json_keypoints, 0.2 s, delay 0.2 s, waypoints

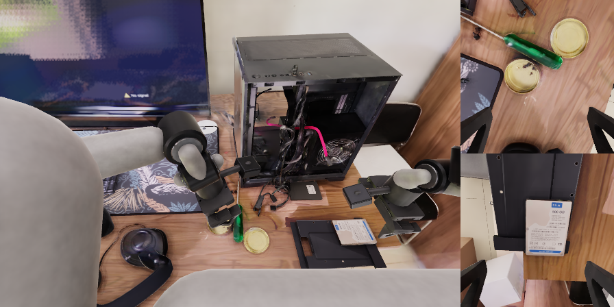R 335 -277 128, 0 8 -100, 100 9 0, 89. L 350 83 153, 11 -21 -97, -91 -41 -1, 89. Base. Camera 64 60 616, 70 0 -71, 0 -100 0
{"right": {"points": [336.0, -286.5, 247.9, 281.1, -281.3, 128.2, 389.8, -271.9, 128.5]}, "left": {"points": [337.5, 108.4, 269.6, 300.6, 60.2, 152.5, 400.2, 105.2, 153.7]}, "base": [0.0, 0.0, 0.000]}

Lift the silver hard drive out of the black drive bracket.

{"right": {"points": [341.4, -281.4, 232.9, 286.0, -275.5, 113.5, 394.9, -267.7, 113.2]}, "left": {"points": [328.7, 96.3, 263.0, 280.8, 64.4, 144.4, 388.1, 85.0, 145.9]}, "base": [-1.0, -0.1, 0.000]}
